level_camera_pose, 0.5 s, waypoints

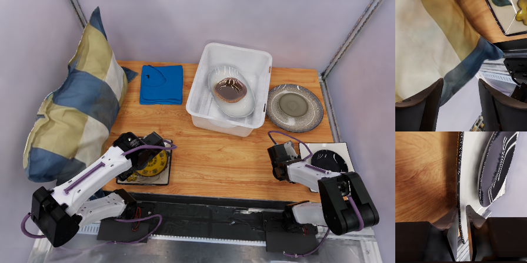R 446 936 298, 73 61 31, 62 -78 7, 13. L -298 790 285, -57 76 31, 52 63 -58, 50. Camera 959, 0 88 47, 100 -1 0
R611734324573561531562422507013 L425698321443576531552563442050

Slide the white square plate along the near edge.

R611734325572563531564423507000
